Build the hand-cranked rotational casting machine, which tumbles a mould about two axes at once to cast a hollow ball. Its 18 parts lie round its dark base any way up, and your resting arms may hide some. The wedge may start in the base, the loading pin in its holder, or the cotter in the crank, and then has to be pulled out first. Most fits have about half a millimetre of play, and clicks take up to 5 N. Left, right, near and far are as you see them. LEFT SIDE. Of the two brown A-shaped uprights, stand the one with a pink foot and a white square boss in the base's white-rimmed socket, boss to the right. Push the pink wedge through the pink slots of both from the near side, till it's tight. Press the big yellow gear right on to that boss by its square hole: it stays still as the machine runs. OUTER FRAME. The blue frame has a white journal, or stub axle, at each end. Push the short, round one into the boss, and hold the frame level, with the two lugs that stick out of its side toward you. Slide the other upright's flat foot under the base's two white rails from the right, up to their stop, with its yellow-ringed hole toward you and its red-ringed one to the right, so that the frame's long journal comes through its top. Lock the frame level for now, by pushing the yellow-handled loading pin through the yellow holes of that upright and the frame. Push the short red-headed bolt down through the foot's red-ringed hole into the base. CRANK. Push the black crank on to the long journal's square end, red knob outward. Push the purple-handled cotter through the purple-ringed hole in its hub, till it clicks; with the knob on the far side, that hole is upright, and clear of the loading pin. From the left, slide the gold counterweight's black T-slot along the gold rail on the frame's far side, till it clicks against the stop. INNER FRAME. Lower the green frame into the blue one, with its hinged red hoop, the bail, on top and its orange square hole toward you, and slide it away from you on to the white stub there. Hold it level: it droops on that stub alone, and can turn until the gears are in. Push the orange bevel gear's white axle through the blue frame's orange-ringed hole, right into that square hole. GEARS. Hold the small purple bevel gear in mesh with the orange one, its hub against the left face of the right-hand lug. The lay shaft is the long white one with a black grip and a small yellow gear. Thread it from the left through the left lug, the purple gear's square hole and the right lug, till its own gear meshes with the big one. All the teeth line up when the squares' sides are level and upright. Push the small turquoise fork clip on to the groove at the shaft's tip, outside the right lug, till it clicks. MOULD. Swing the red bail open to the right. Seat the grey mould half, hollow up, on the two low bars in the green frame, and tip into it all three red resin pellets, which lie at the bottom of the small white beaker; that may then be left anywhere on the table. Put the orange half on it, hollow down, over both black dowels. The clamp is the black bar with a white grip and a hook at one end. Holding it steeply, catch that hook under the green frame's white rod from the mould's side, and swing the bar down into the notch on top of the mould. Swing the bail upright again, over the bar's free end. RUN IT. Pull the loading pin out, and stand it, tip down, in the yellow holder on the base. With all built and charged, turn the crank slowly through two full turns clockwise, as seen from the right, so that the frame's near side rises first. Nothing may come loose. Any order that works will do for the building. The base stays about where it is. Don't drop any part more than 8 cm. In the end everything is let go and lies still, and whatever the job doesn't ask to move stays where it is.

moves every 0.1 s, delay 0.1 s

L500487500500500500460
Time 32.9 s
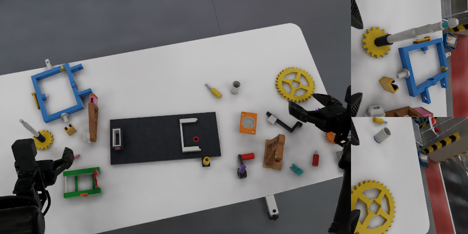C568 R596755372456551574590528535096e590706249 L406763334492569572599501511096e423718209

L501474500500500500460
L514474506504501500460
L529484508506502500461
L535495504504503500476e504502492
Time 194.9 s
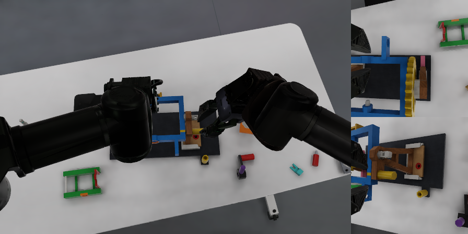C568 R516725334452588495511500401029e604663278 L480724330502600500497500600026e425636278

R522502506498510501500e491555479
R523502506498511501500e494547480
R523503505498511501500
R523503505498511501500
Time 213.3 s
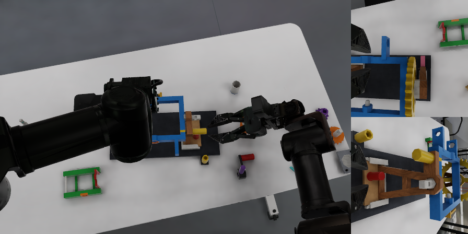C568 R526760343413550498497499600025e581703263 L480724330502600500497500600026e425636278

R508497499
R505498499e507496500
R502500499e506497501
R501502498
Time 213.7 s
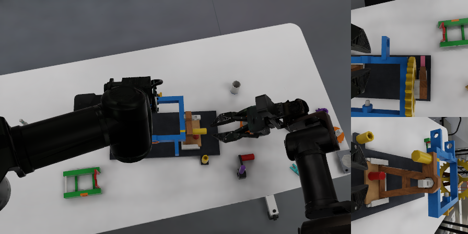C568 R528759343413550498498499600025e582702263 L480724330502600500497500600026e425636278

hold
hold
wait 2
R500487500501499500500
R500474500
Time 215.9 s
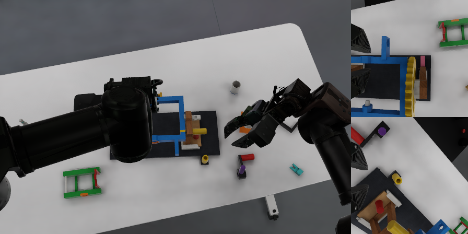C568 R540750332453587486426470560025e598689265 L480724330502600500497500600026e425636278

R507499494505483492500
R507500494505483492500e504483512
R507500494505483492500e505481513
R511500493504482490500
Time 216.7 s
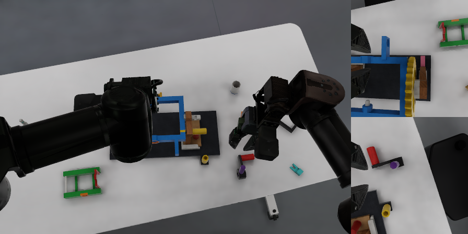C568 R547750326483597482402485512025e597681274 L480724330502600500497500600026e425636278

R513503491501481491500
R510506492500484493500
R505506494500490495500
R501506498500496498500e501489506
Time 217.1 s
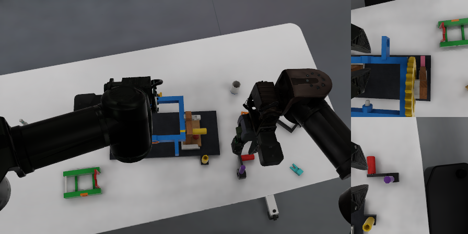C568 R551752323498598481401495489025e596677278 L480724330502600500497500600026e425636278

R500507499e503487505
R505506500
R503507499
R501508498
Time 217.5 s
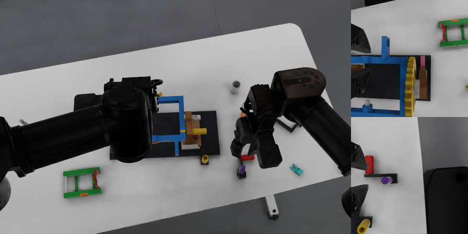C568 R551754322499598481401496487025e596674280 L480724330502600500497500600026e425636278

R500509497
R500506498e500496502
R500502499e501494503
R503500501
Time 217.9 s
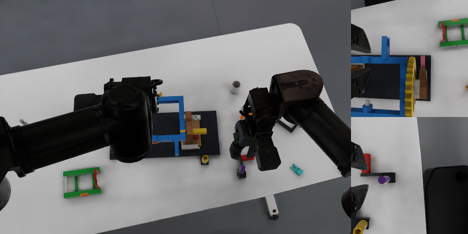C568 R551757321499598480401496487025e596674280 L480724330502600500497500600026e425636278

hold
hold
hold
R501507499
R501515497
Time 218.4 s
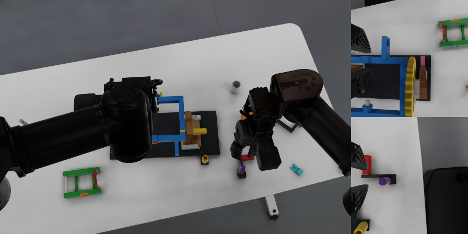C568 R551757322499598481401497487025e596674280 L480724330502600500497500600026e425636278

R501519495
R500518495
R500511496
R499509496
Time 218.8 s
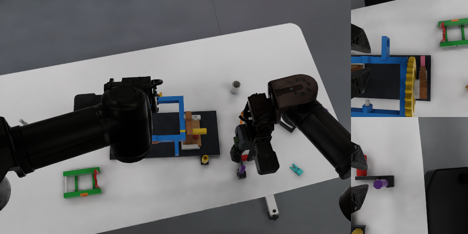C568 R552764320499598481401497487025e595676279 L480724330502600500497500600026e425636278

R500510498
R499508498
R499507498
R499507498
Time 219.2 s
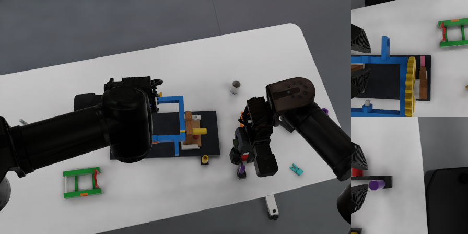C568 R552767320499598481401497487025e594677279 L480724330502600500497500600026e425636278

R500508497
R500506497
R499505498
R499505498e499498502
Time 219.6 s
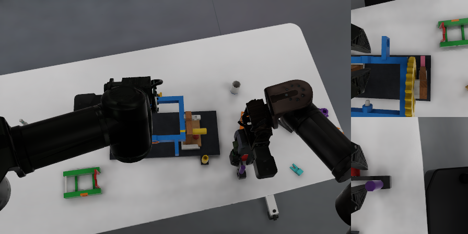C568 R552769319499598481401497487025e594678279 L480724330502600500497500600026e425636278

R499504498e500497502
R502501500
R501500501500500499475
R500500501500500499475
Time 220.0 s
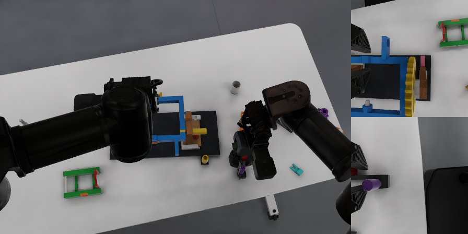C568 R552770319499598481401497487022e594678279 L480724330502600500497500600026e425636278

R500500500500500499482
R499500500500500500494
R499500500500500500494
R500500500500500500494
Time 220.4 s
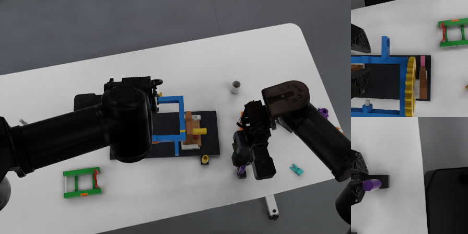C568 R552770319500598481401497487007e594677279 L480724330502600500497500600026e424637278

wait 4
R500486500 L507496502502497497500
R500472500 L515492504505495493500
R498466510501507499494 L520491504506493489500
R495468517501513498494 L521491503506492488500
R495477514501511498494 L516493501504494490500
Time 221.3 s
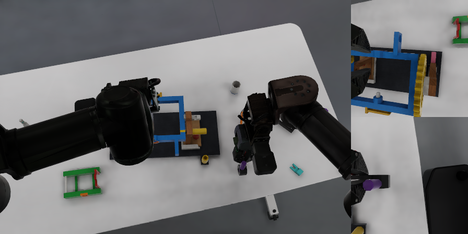C568 R551760321500598480400498494007e597674279 L485721332512599509488492599026e422640277

R495479514501512498494 L517493501505494489500
R494478517501517498494 L518492503507491486500e484521494
R493476520502519498494 L520492501506491483500e482525492
R494477519501518498494e504485504 L517490504506491484500
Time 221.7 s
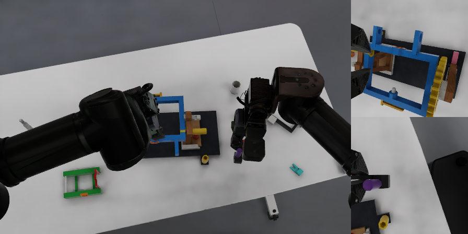C568 R548751327499598481401502516007e598671280 L492718334527594521475486596026e417649275

R493479518501518498494e502484505 L517492502505491483500
R495479518501519497494 L519493501505492482500
R494480516501518498494 L517493502504492482500e483528485
R494480517501518498494 L517493501504492482500e483524485
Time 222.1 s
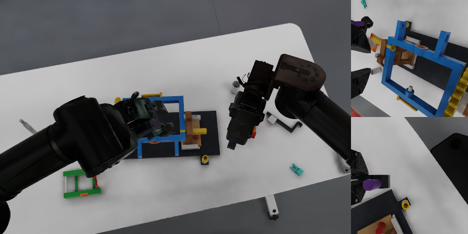C568 R546743334497598483410505542007e598666281 L499714337544583534460485590026e411663271

R493479517501518498494 L514492504504492483500
R491478518501518498494e496487508 L516494502503493482500
R490477519500518499494e494484510 L517493503503493482500
R492477520501518498494 L516494502503493482500
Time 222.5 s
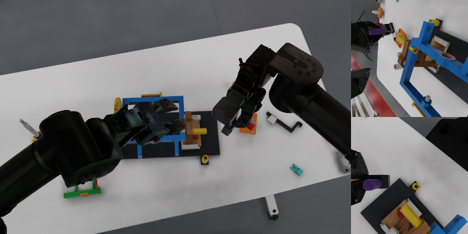C568 R543735341496599484425507565007e597663283 L506710339559567546446490584026e406673264

R492475522501519498494 L518493502503494481500
R491475521500517498494 L517495503502495483500
R493482516501511499494 L511498502501497489500
R495488511501506500494e494485507 L512499504501498491500
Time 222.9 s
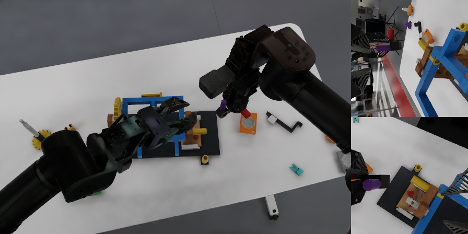C568 R540726349495599485443509582007e592659288 L513707341569549553439500579026e405684257

R497490509500505500494e495483506 L516498506501498491500
R499490510501504499494 L516501506500498491500
R498493507501503499494 L512501505500498493500
R499497504 L508504504500499497500
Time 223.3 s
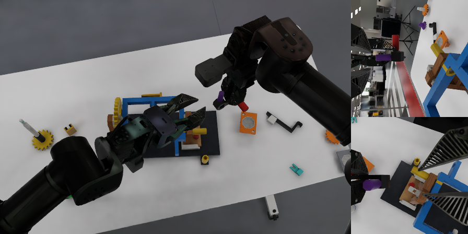C568 R538722352494599486449509585007e590655290 L519705344573538556437506577026e408689255

R500498502 L506504504
Re501489501 L506504504
Re501487501 L506504504
R504499502 L506503505
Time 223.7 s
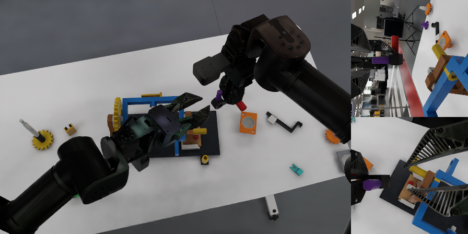C568 R537722352494599486449509586007e590653290 L521707345573537557437507577026e410691255

R502499501 L505503505
L503502503
L501501501
Re500492501
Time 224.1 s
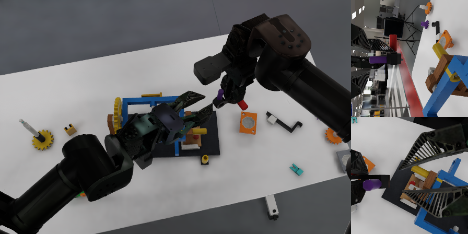C568 R538722353495599486450509586007e590652290 L523708347573537557437507577026e412691256

Re500493501
R502499501
hold
hold
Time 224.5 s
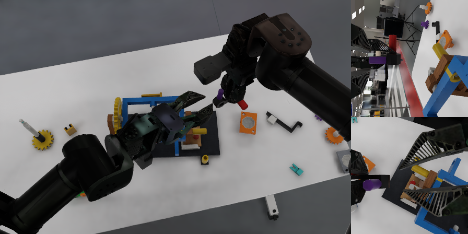C568 R538721353495599486450509586007e590650290 L523708347573537557437507577026e412691256

hold
hold
hold
hold
hold
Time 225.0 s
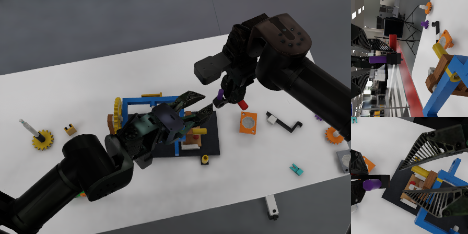C568 R538722353495599486450509586007e590650290 L523708347573537557437507577026e412691256

L507504505500501499500
L513508508501502498500
L512509507
L509508506
L508505506
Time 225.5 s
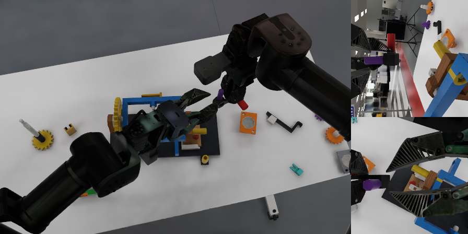C568 R538722353495599486450509586007e590650291 L527710350575535556438507578026e415692258

L506503504
L505502503
L505502503
L505503504
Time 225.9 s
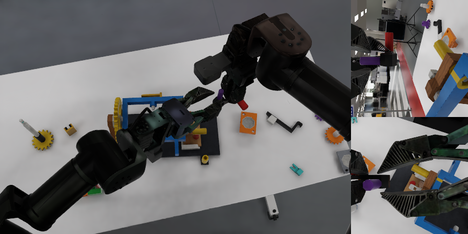C568 R538722353495599486450509586007e590650291 L530711351575535556438508578026e418692259

L504503503
L504502503
L504501503e500495504
L502501502e498495503
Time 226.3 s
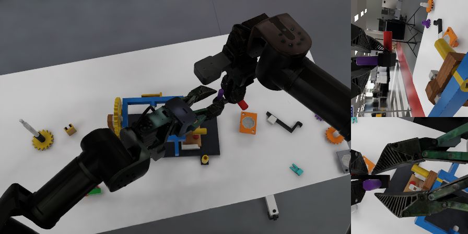C568 R538722353495599486450509586007e590650291 L532712353575535556438508578027e420692260

hold
L498502500500500500478
L499501500500500500478
L499501500500500500485
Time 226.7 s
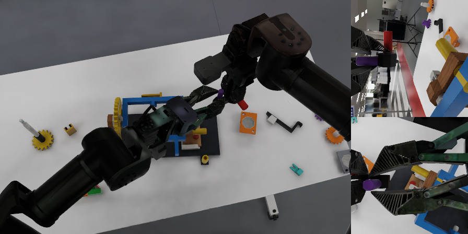C568 R538722353495599486450509586007e590650291 L532712353575535556439507579017e420690261

L500501500500500500492
L500501500500500500492
L500500500500500500492
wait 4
L500498500
L500495500
L500493501
L500491501
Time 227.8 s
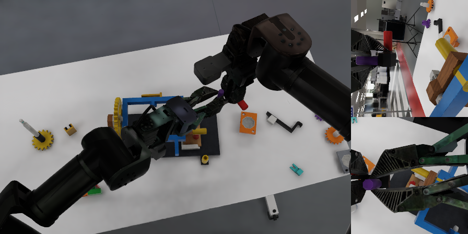C568 R538722353494599486450509586007e590650290 L532712353575536555439507578014e419690261

L501486502
L501481502
L502477503
L502480503
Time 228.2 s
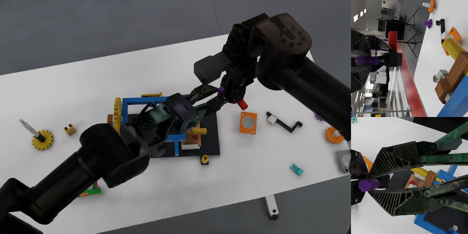C568 R538721353494599486449509586007e590650291 L532708353575536555438508578014e419688262

L502482502e497488507
L501481502e496487508
L501487502
L501495500
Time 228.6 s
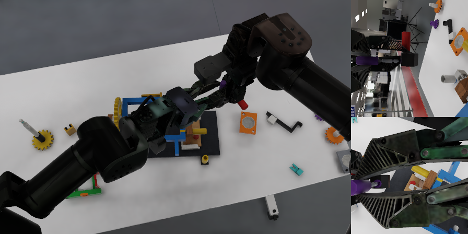C568 R538721353494599486450509586007e590650291 L532702354575535556438508578014e419685264

hold
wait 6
L491495494
L482491488
R498504500500496501494 L474493485501498499490
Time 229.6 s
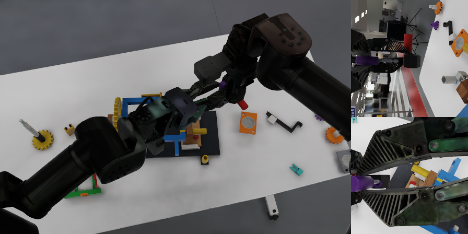C568 R538721353494599486450509586007e590650291 L530700352575535555439508579014e416684263

R497507500501492501494 L471497481502497499490
R497507500501493500494 L478500484
R497507500502490500494e498495502 L481508486503496499490
R496508501502486501494e497495502 L478516486505493499490
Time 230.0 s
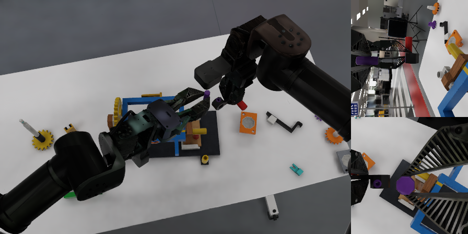C568 R537724353495599487441507581007e590651291 L520699346573533559436506576014e407686256

R499506501502488500494 L481522484503495499490
R498505502502488501494 L483522484503495499490
R496506501502486501494 L479523484504494499490
R498506501502488500494 L483524484503496500490
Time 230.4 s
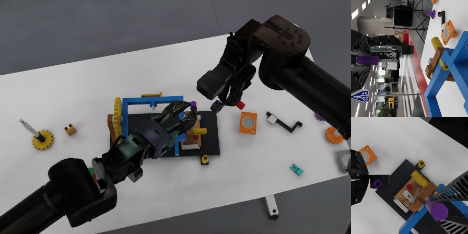C568 R536727353496599489427504568007e589650291 L512706341568528568429502571014e400691246

R497508501502486500494 L487519488502497500490
R496509501502483501494 L489513490
R496510500502481501494 L493509494
R497509501503481500494 L498503498
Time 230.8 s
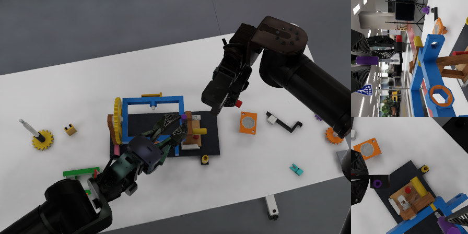C568 R535730353497600491413502550007e586651292 L507713336565526571426500568014e396694238

R496509501503481500494
R495509501502481500494
R495510501502481500494
R495510501502481499494
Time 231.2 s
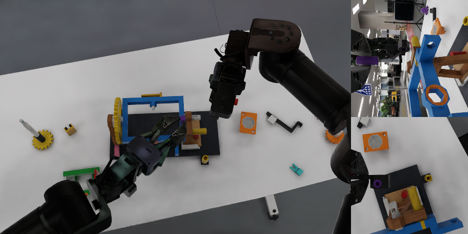C568 R533734353498600495403500523007e581652294 L507713336565526571426500568014e396694237

R492509500502481499494
R488507500502483500494
R491504501501489500494
R493501501500496499494
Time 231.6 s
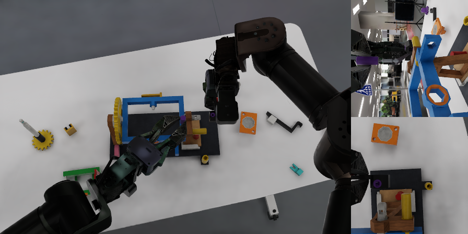C568 R530737353500600497400500498007e574653296 L507713336565526571427500568014e396694237

R493500501
R491499500
R492499500
R492499500
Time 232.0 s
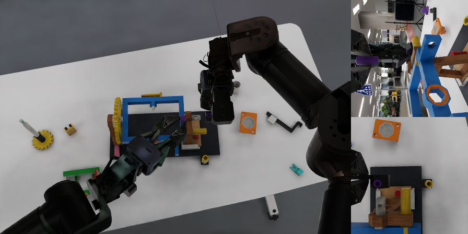C568 R527738353501600497400501497007e571653297 L507713336566526571427500568014e396694237

R491499500
R494499500
R498499500
hold
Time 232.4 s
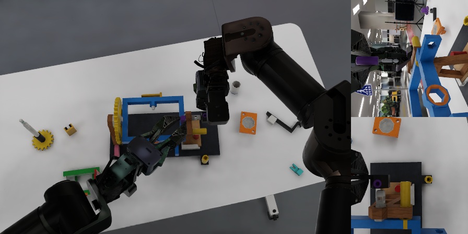C568 R524737353501600497400501496007e569653298 L507713336566526571427500568014e396694237

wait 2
R499499500
R498499500
R497499500
R496500500
R496500500
R497500500
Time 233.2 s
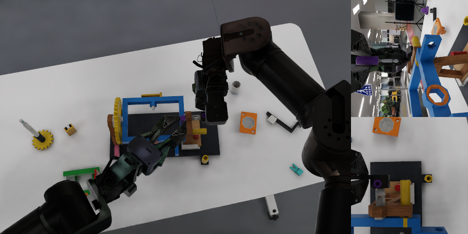C568 R523737353501600497400501496007e569653298 L507713336566526571427500568014e396694237

R497500500
R497500500
R495500500
R493500500
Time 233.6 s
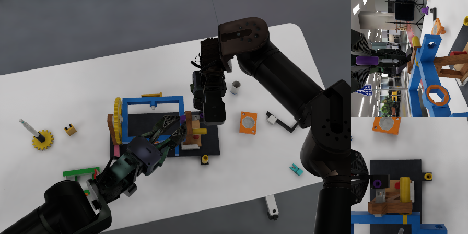C568 R522737353501600498400501496007e568653298 L507713336566526571427500568014e396694237

R494499500
R494500500
R493500500
R493500500
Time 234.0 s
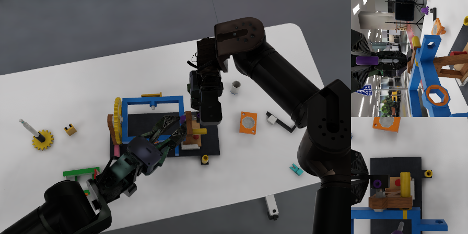C568 R520737353501600498400501496007e567653298 L507713336566526571427500568014e396694237

R494500500
R494500500
R495500499
R498500499
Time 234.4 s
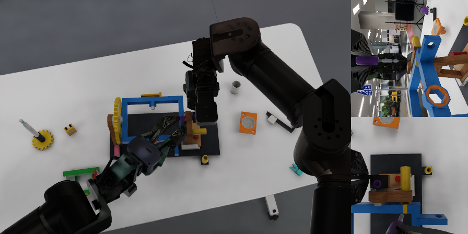C568 R518737353501600498400501496007e565653298 L507713336566526571427500568014e396694237

hold
hold
hold
R499500500500501501515
R499500500500501501515
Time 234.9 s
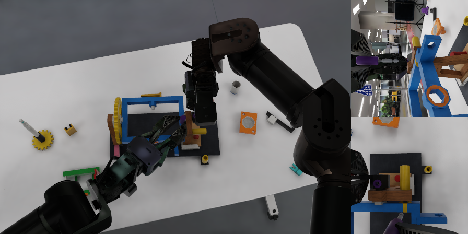C568 R518737353501600498400501497007e565653298 L507713336566526571427500568014e396694237

R500500500500500500513
R500500500500500500506
hold
hold
